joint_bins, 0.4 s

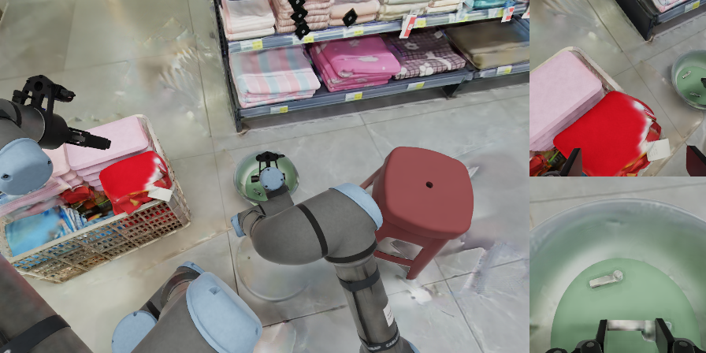R joints -47 -142 -98 -2 80 18, 671 123 94, 47 18 -87, 37 -93 1, 44. L joints -23 -66 -103 -89 64 64, 374 486 604, 48 0 -88, 0 -100 0, 87. Camera 87 -38 1171, 47 14 -87, 28 -96 0

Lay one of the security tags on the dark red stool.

120 157 119 94 126 105 12 128 128 128 128 128 128 254
